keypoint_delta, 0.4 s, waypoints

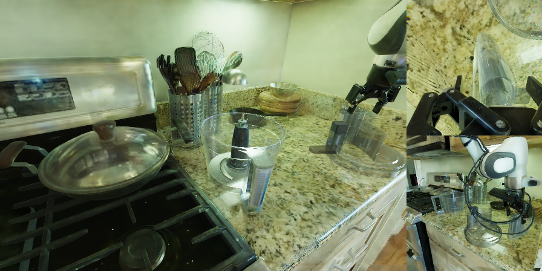R 559 249 660, -1 98 17, -100 0 -5, 88. Camera 346, 0 45 89, 100 0 0

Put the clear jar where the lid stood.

R498488495496499500505499500
